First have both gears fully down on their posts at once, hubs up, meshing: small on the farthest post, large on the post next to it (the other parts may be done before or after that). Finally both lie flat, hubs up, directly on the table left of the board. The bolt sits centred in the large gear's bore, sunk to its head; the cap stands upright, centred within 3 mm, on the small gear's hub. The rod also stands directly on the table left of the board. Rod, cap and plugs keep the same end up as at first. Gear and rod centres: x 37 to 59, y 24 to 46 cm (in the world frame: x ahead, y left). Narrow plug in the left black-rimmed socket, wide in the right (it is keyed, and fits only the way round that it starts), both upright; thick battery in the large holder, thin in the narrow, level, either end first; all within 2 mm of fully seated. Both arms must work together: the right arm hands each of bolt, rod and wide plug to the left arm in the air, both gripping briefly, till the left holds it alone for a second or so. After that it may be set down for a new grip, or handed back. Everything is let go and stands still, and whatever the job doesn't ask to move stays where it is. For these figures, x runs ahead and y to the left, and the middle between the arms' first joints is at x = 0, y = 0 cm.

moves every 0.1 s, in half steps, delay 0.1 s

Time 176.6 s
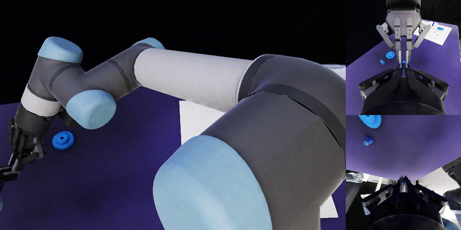C554 R412666333452576457567500426012 L409672331557564551567500426008

R502500500500500500493
R502500500500500500493
hold
L502500498500500500540
L502500498500500500540
L502500500500500500540
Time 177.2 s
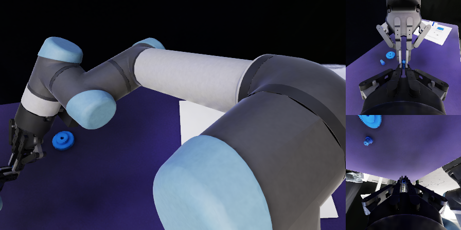C554 R412666333452576457567500426011 L409672331557564551567500426008

L502500500500500500540
L502500500500500500540
L502500498500500500540
L502502498500500500537
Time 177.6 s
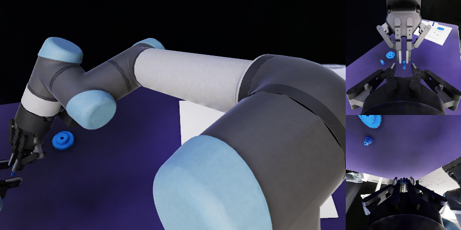C554 R412666333452576457567500426011 L409672331557564551567500426048

L500502500500500500537
L500502500500500500524
L500500500500500500509
hold
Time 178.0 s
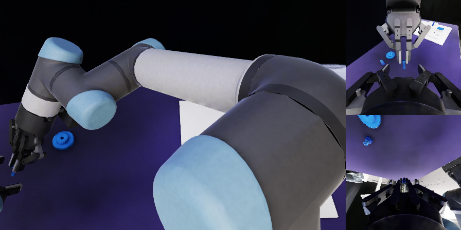C554 R412666333452576457567500426011 L410672331557564551567500426085

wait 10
R499502504502498498490
R500508510506494499490
R502518521515484499490
R504530533523474498490
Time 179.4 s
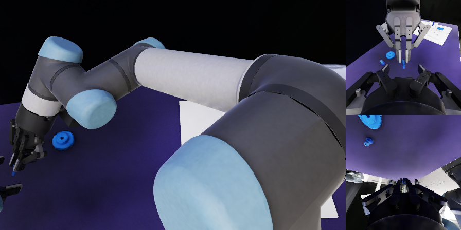C554 R412666334453577457568501426011 L410672330557564551567500426085

R507544544531460496490
R509556557540448496490
R513564566544438493490
R516568575547428491490
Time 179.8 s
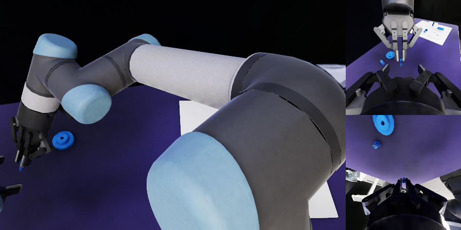C554 R414670339459583461577508437011 L410672330557564551567500426085

R521570580547420489490
R524570584545414487490
R528568585544408486490
R530564585540406484490
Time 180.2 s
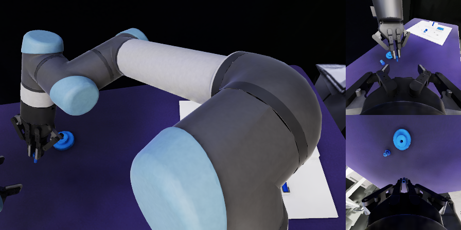C554 R416678348474591468593515467011 L410672330557564551567500426085

R533560582534408482490
R531554578530412482490
R529546571524420482490
R525538560520428484490
